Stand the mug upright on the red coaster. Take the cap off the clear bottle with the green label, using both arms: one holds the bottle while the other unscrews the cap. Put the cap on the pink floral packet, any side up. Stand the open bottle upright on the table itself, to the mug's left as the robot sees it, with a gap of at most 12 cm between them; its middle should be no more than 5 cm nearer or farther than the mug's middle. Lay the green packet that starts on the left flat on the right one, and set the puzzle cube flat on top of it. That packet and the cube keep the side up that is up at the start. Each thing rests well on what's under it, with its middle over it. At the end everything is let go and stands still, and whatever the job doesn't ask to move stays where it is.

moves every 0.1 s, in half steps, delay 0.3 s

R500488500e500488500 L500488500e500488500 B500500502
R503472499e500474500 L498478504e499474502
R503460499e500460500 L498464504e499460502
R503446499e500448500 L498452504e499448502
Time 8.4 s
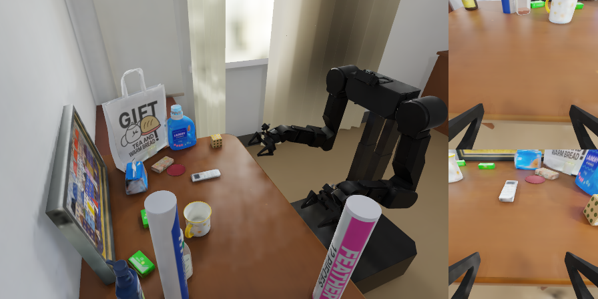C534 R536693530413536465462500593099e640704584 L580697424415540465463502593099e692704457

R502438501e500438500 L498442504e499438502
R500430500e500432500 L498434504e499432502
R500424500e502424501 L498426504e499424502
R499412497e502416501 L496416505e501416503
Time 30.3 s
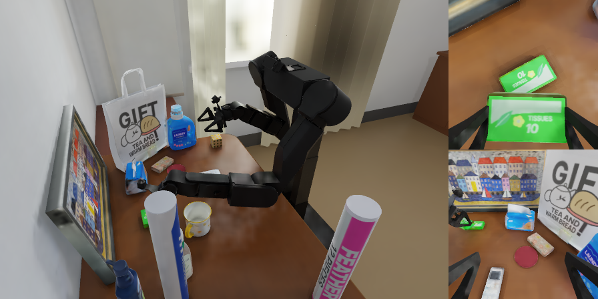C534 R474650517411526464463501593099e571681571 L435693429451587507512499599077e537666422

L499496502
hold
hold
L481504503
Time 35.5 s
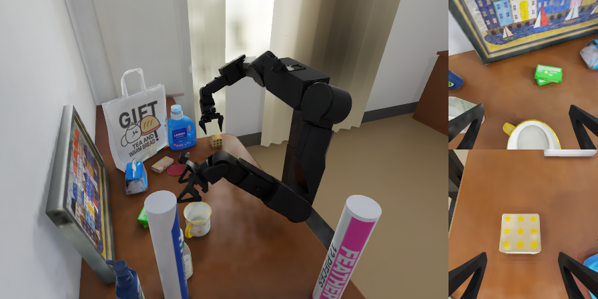C534 R486692569522571433405500468083e523612634 L462658417420559489491506599098e565674413

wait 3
R507512488
R515526478
R521532465
R520532463
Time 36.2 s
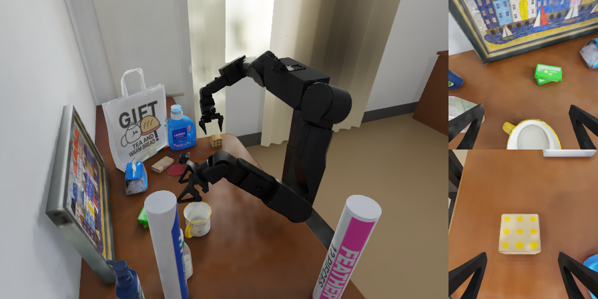C534 R486693569522571433405500469083e523614634 L462658417420559489492507599098e565674413

R511524468
R511518474
R506510485
R504504491
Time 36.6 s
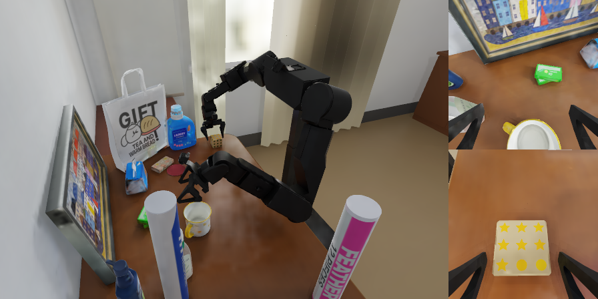C534 R489699563522571433405500470083e524621632 L462658417420559489492507599098e565674413

hold
hold
R503500499502500501460
R503500499502500501460
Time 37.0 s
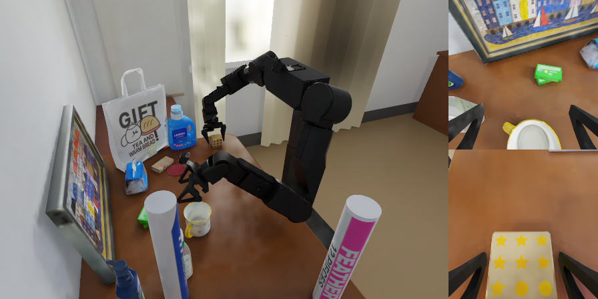C534 R490701561522570432405500470083e525625631 L462658417420559489492507599098e565674413

R503498497498500499460
R502498501500500500460
R502500501500500500460
R502498501500500500460
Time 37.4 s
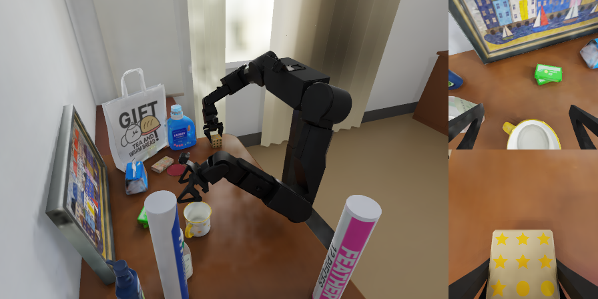C534 R490702561521571433405500470052e525625631 L462658417420559489492507599098e565674413

R502474501
R503448499
R493440480
R482444460502500505490
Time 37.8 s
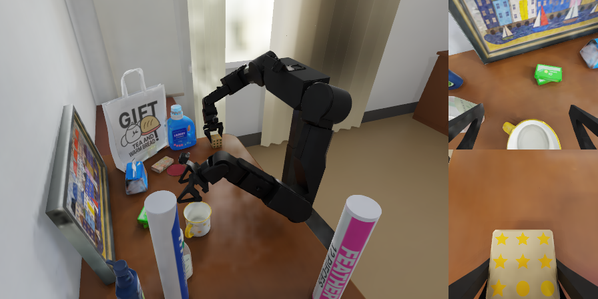C534 R490702561521570432405501470052e525625631 L462658417420559489492507599098e565674413

R473458413498504506490
R472472385498506504490
R471480365495506502490
R478482364496504500490
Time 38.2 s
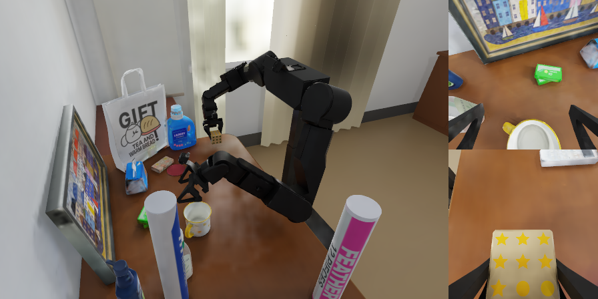C534 R488693555520572433404502474052e524623631 L462658417420559489492507599098e565674413

R474478362495506502490
R477474361494506504490
R476476363493506501490
R473476364494506500490
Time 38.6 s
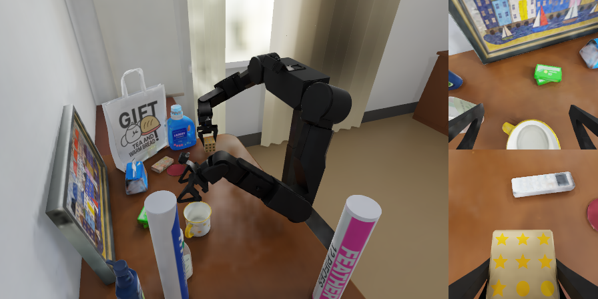C534 R481690531514573432402501482052e514636622 L462658418420559489492507599098e565674413

R459478367496508500490
R451482370496508500490
R439488378496510500490
R433494384498512499490
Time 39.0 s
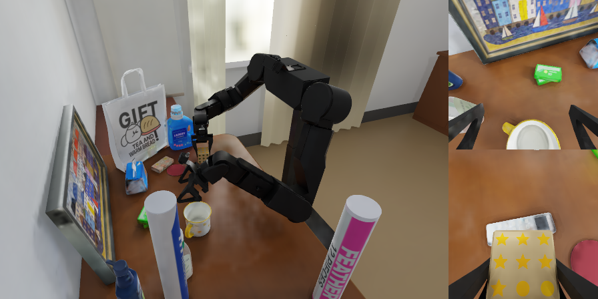C534 R475687504508572431401500488052e504651606 L462658417420559489492507599098e565674413

R421498390500512500490
R416498393500512500490
R408502398503514499490
R407504400503512499490
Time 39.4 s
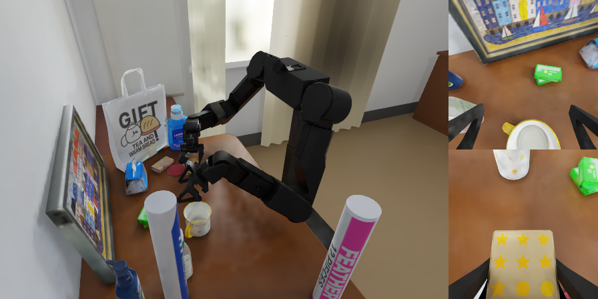C534 R464684479503570429400500495052e494660583 L462658417420559489492507599098e565674413

R406506401502512496490
R405506403503514497490
R408508409503514497490
R413506411503512497490
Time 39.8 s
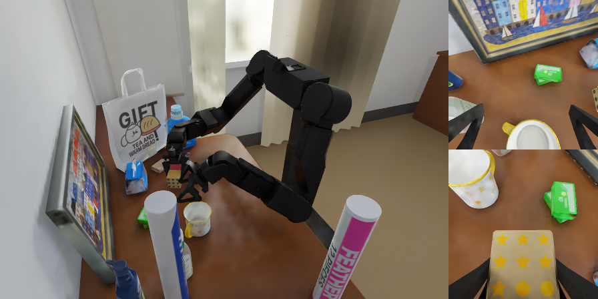C534 R448684458498570428400500503052e483660561 L462658417420559489492507599098e565674413

R431510435505510498490
R448510457505508498490
R471514486505506498490
R484510502505504498490
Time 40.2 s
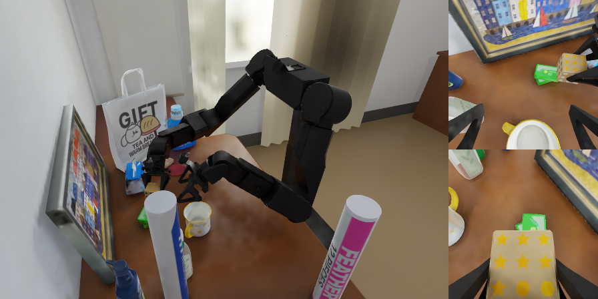C534 R431683438492569428401500510052e475651540 L462658417420559489492507599098e565674413

R494502504
R495498502
R495496502
R495496502
